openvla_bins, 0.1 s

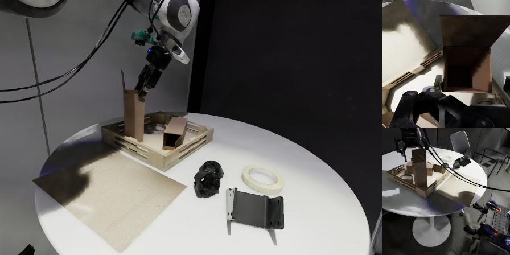R -181 -112 653, -53 84 11, -40 -36 84, 84. Camera 313, 12 -93 -36

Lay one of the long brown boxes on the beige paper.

127 129 128 128 128 128 243
